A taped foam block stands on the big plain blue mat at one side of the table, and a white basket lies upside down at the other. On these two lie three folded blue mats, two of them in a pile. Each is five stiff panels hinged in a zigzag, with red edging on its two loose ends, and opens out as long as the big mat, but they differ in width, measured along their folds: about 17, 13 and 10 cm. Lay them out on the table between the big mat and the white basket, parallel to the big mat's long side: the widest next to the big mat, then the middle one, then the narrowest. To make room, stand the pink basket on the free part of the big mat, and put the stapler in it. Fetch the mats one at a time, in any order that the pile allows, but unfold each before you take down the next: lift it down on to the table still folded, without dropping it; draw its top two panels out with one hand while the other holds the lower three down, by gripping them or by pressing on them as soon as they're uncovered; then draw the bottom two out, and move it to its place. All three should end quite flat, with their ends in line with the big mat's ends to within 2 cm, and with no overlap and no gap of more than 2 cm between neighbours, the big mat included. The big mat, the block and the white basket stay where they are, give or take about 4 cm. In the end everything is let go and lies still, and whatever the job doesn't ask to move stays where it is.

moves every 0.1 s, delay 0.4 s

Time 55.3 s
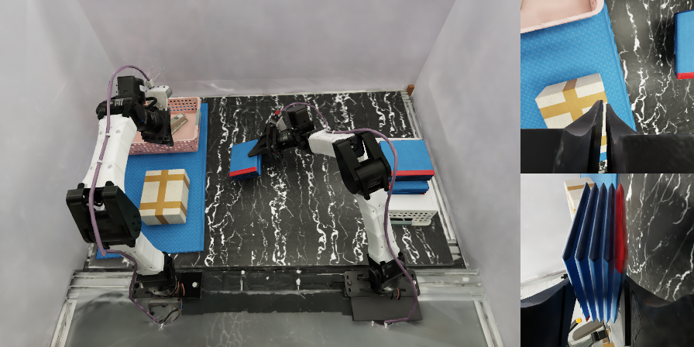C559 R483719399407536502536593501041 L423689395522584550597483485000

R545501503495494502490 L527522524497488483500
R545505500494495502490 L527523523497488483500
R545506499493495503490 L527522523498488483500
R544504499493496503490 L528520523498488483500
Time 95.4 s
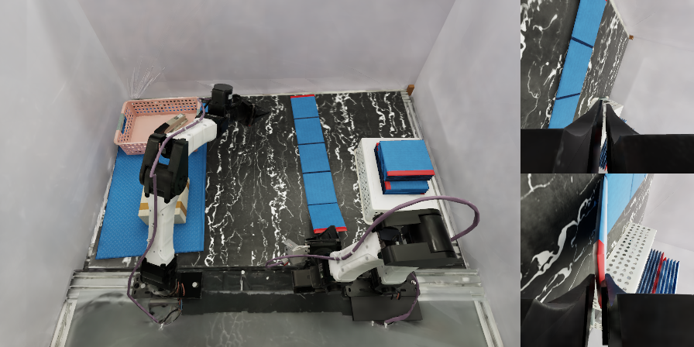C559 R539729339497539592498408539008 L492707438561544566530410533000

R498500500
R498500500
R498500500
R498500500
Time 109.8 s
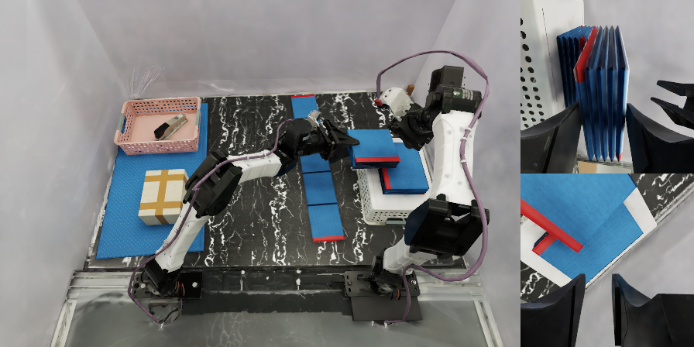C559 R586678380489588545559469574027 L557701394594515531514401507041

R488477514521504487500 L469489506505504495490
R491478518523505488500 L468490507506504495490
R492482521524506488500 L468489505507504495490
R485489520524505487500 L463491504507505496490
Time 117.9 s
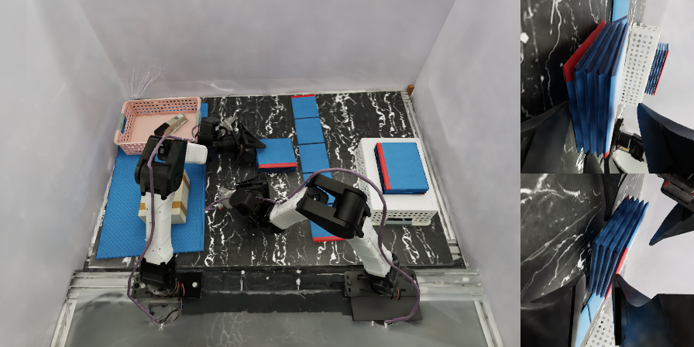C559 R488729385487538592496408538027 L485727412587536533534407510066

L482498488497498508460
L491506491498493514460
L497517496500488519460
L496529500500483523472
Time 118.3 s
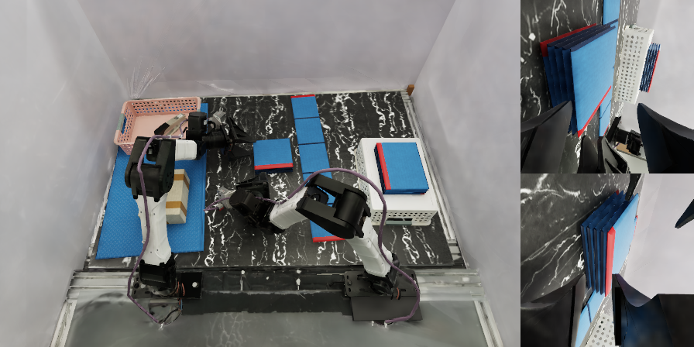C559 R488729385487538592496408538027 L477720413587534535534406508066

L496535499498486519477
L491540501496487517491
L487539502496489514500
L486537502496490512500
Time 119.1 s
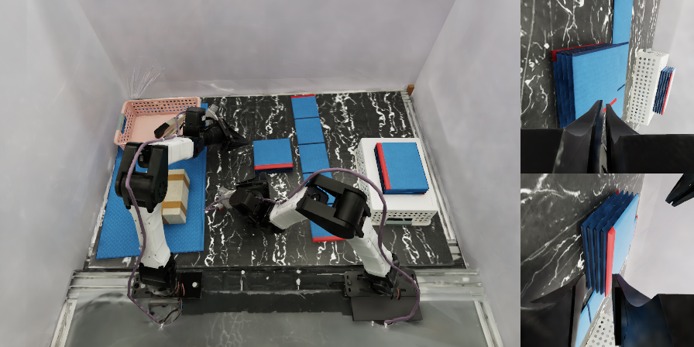C559 R488729385487538592496408538027 L474718415572547551550414509000

L493526498498495508500
L494524497498496507500
L495523495497497506500
L496523494497498505500
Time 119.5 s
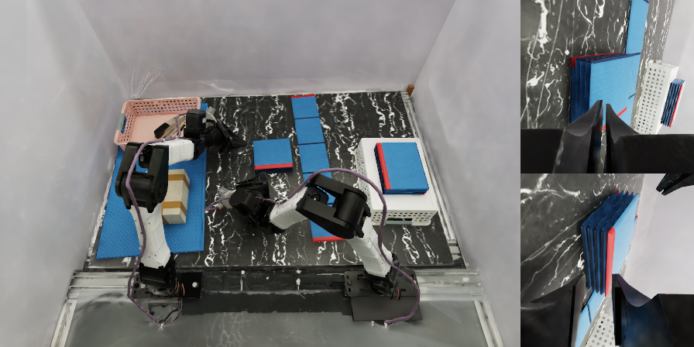C559 R488729385487538592496408538027 L472722417566551556554417513000

L497523493497498505500
L497523493497499505500
L497520494497499505500
L498514497498500503500
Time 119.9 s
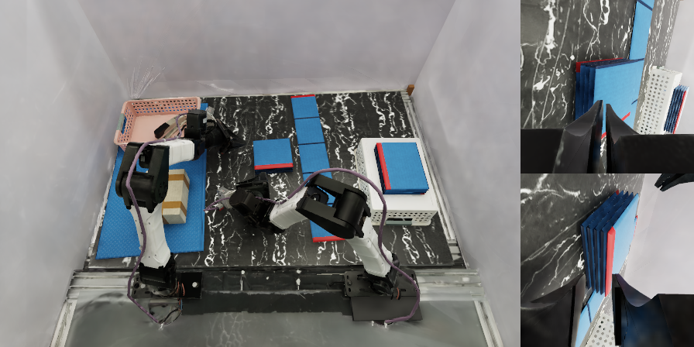C559 R488729385487538592496408538027 L471722418563552557555418514000

L498511499
L499510498
L499509498
L499509498
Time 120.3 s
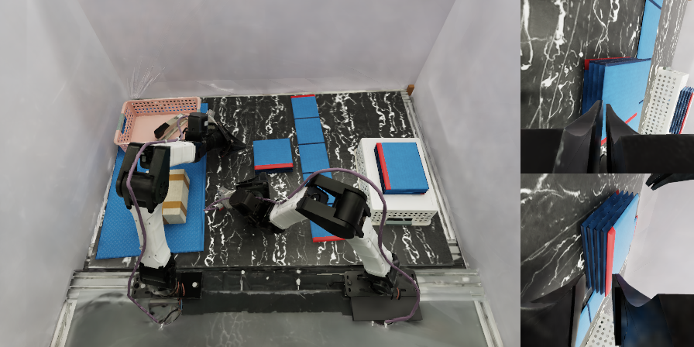C559 R488729385487538592496408538027 L471725416561554558557419515000

L499508498
L499505498
L500502499
hold
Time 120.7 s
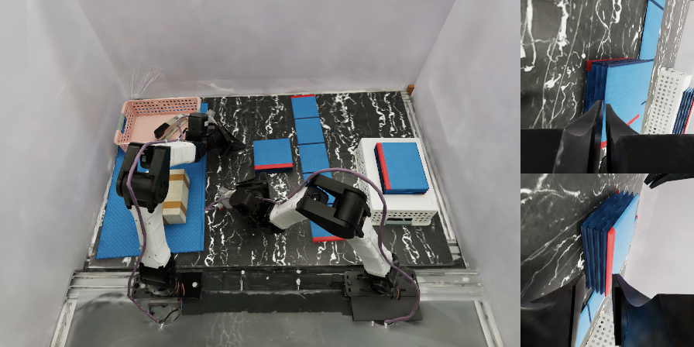C559 R488729385487538592496408538027 L471726416561555557558420515000

hold
hold
R509499510500500495500 L497498506
R518498520500501490500 L493497512
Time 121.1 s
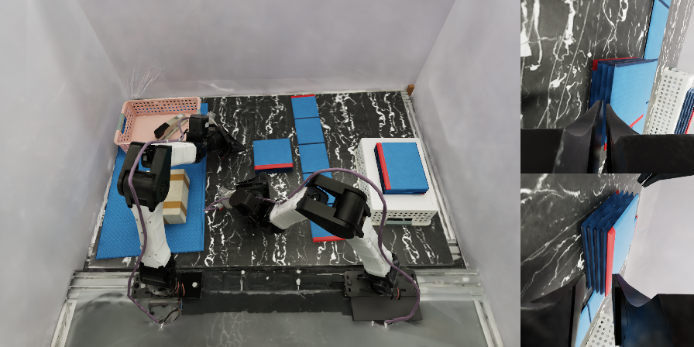C559 R488729385487538592496408538027 L471728416561556557558420516000

R525498526500503491500 L494497512
R528499527500505494500 L497493511
R524499521500505497500 L497490508
R520500517499505498500 L499490506
R511495514502503503500 L500489507503501499500
R504490514505502507500 L500489507503501499500
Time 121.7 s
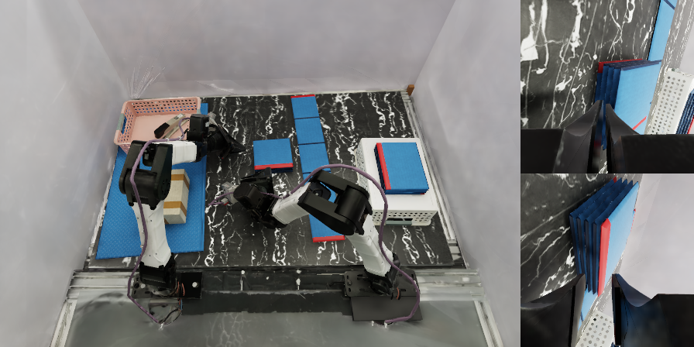C559 R495728392494538592491408538027 L470730417560558555559421518000

R497478513503499508500 L500490507503501499500
R492467513500496508500 L499493504
R489460514499496506500 L499497501
R489453513500497505500
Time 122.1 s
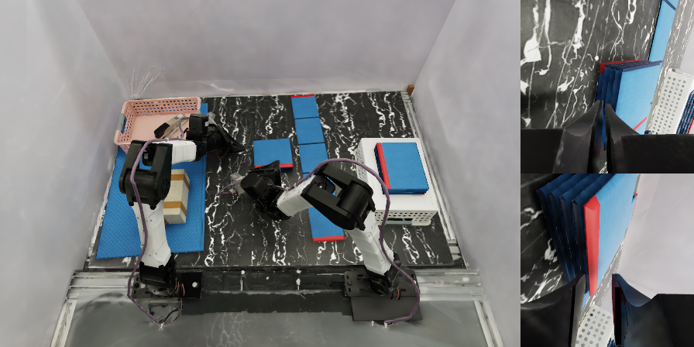C559 R501728397499538592493408538027 L470729418560557555559421517000

R489453511501497505500
R493472507501498503500
R497491504
R499501503
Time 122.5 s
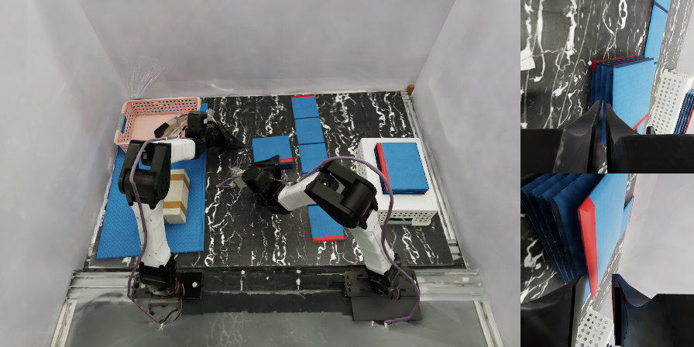C559 R499722401496538592496408538027 L470727419561556556558420516000

R499504504
R498506505
R498508505
R497507505
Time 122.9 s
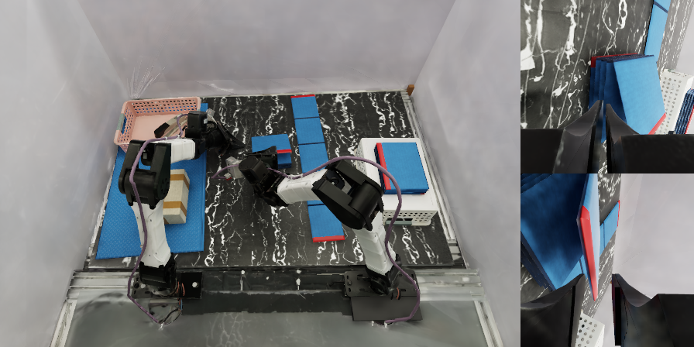C559 R497717403495538593498407537027 L470727419561556556558420516000

R496504506501499503500
R495500505502499504494
R495497505502499504494
R495495504502499504500
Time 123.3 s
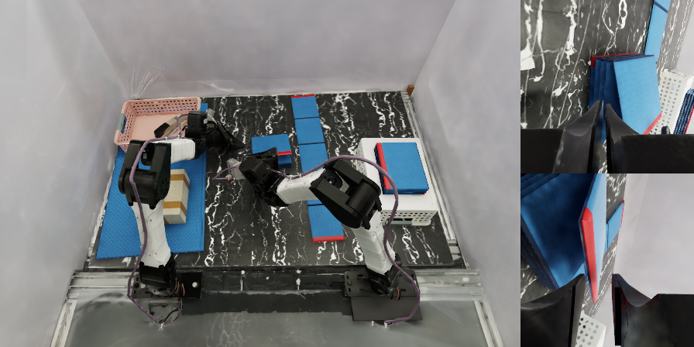C559 R498720403496539592495408539027 L470727419561556556558420516000

R495494503502499504500
R496494503502499503500
R496495503502499503500
R496495503502499503478
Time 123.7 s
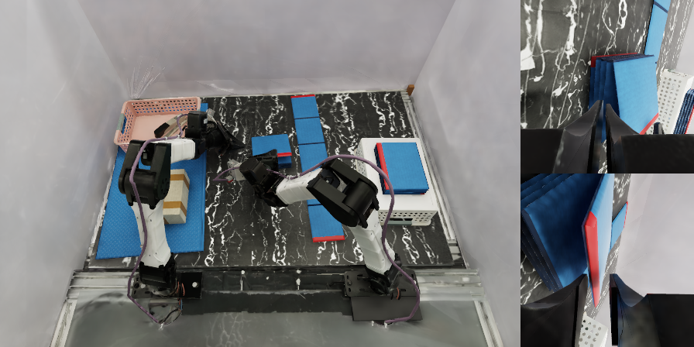C559 R498722404496540592495408539022 L470727419561556556558420516000

R497496502501499502478
R498497501501499501486
R499499500500500501493
R499499500500500501493
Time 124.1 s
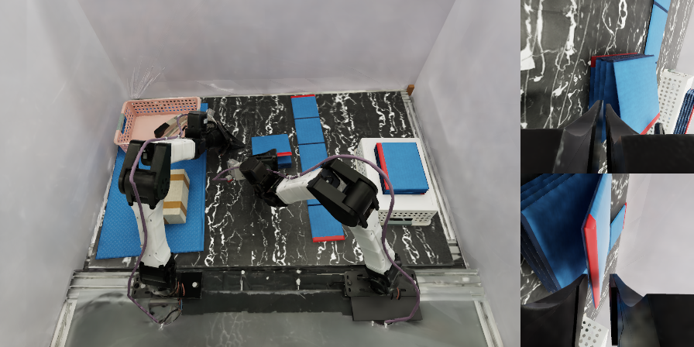C559 R497721404494539592497408538014 L470727419561556556558420516000

R499500500500500501493
hold
hold
hold
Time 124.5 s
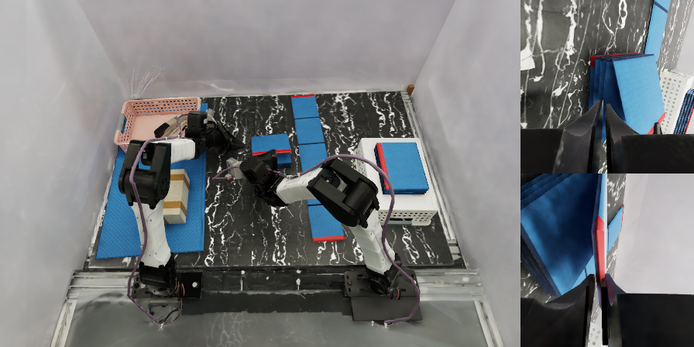C559 R497720405494538592497407538008 L470727419561556556558420516000

hold
R503499491500501500493 L503501500
R507498481500502499493 L505501500
R507483477 L508501501499498499500
R510469475500503499493 L510501502498497498500
R510464476500503499493 L511501503497497498500
R512457474500504499493 L515502505496495496500
R513459472500504498493 L518503507494493495500
R513464471499504496493 L519503509494492494500
R513470471499504496493 L526505511493491493500
R512476474499504496493 L529507511493491492500
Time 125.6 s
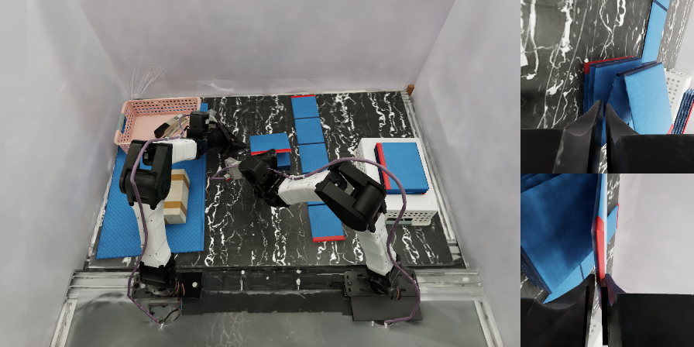C559 R496712401492537593499407537008 L472727418562556555557420518000

R512481478499504496493 L529506512494490493500
R511487484500504496493 L521504511496492494500
R510488486500503497493 L515506509497492494500
R506488487 L511507508498493494500
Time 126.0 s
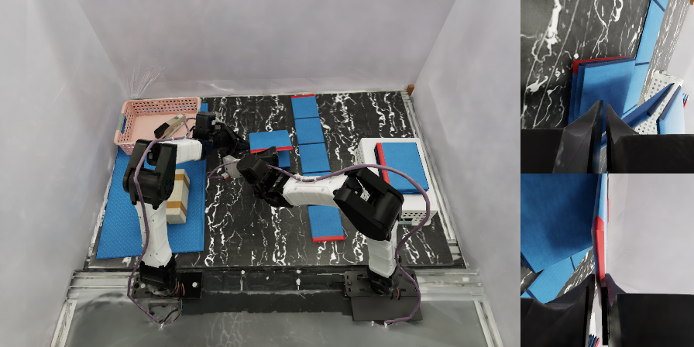C559 R497703394492538592499407538008 L478728418562557554552419527000

R505488487 L510509506498493494500
R505489487 L509512503497494495500
R504490489 L508515500498496497500
R504491489 L507517499498497498500
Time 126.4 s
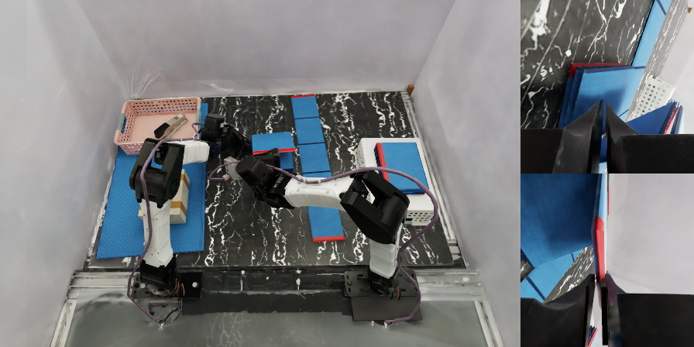C559 R499701392495539592498408539008 L482730418561557555546418534000

R504492490 L506519498
R504492490 L505520497
R504492490 L504518498
R504492490 L504515499
